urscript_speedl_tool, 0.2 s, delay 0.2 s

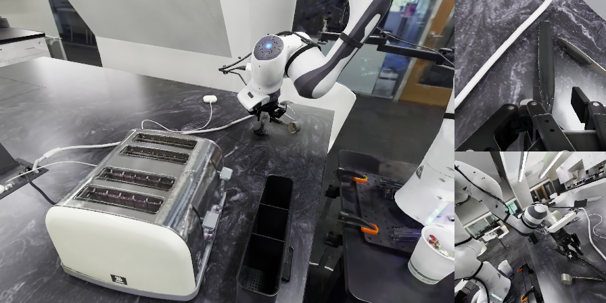R 150 412 818, 14 82 56, 98 -1 -22, 39. Camera 464, 2 57 82, 100 -4 0

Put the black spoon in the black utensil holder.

speedl(in_tool([-0.005, -0.001, 0.010, 0.00, 0.00, 0.00]), a=5)
rq_move(144)
